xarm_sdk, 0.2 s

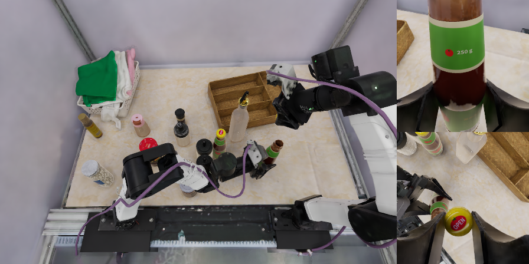R 238 -194 321, 38 49 -78, 83 -55 6, 32. L 188 -200 128, 35 -94 0, -94 -35 0, 52. Camera -110 22 860, 49 3 -87, 0 -100 -4
right.set_servo_cartesian([237.6, -194.5, 321.1, 175.3, -38.3, 59.4])
right.set_gripper_position(310)
left.set_servo_cartesian([187.9, -200.0, 128.1, -144.0, -89.8, -105.6])
left.set_gripper_position(495)

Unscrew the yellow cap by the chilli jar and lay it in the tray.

right.set_servo_cartesian([316.3, -189.4, 296.4, 175.6, -36.8, 46.2])
right.set_gripper_position(152)
left.set_servo_cartesian([187.9, -201.2, 176.4, -0.8, -81.8, -248.7])
left.set_gripper_position(358)
